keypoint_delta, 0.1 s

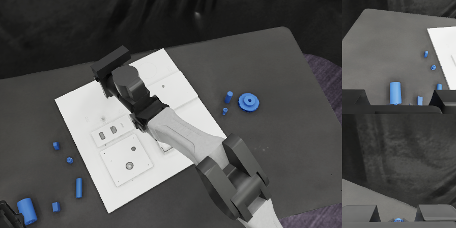R -194 684 440, -66 16 73, 75 3 67, 13. L -332 647 44, -32 64 70, 91 0 42, 32. Camera 780, 1 91 42, 100 -1 0

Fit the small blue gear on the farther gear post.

R499531502511509507492507490 L500500500500500500500500500
